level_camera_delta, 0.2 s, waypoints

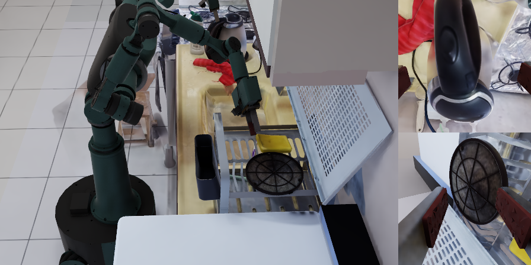R 167 952 1149, 22 60 -77, -17 80 57, 37. L 68 1033 2067, 23 97 6, -24 0 97, 85. Base. Head 20 49. Camera 1270, 0 64 77, 100 0 0

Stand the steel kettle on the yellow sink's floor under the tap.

R500500500500500500498 L504508499500500499501 B500500500
